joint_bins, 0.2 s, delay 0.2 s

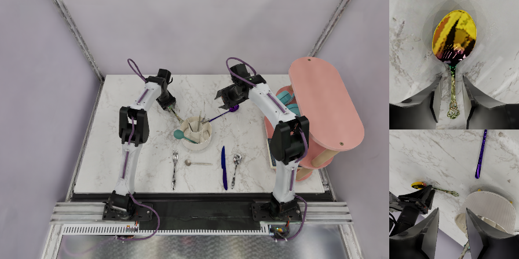R joints 19 118 108 -52 -4 82, 460 -87 161, 42 24 -88, -77 -42 -48, 38. L joints -13 148 133 -57 -3 -50, 530 162 18, 30 -2 -96, 57 -80 20, 26. Camera -144 24 956, 50 1 -87, 0 -100 -1

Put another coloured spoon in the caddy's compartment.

124 150 147 125 133 126 78 128 128 125 131 128 128 79
